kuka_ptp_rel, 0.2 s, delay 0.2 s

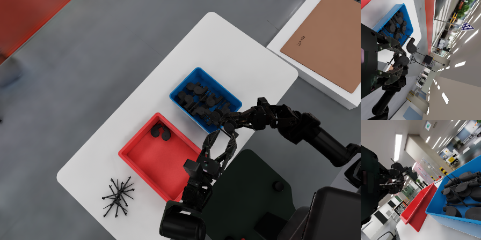R joints 19 -17 -9 -116 -163 27 -41, 422 -131 228, 69 72 -8, -55 44 -71, 3. L joints -20 33 -25 -126 68 51 -14, 382 -90 293, 21 -96 -18, -85 -27 45, 50. Camera 401 112 1098, 16 -16 -97, -75 -66 -2

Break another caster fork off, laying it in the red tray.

R: GRIP(0.0)
L: PTP_REL {A1 -1.02, A2 -1.88, A3 -1.62, A4 1.39, A5 -1.27, A6 -0.11, A7 0.56}
L: GRIP(52.1)
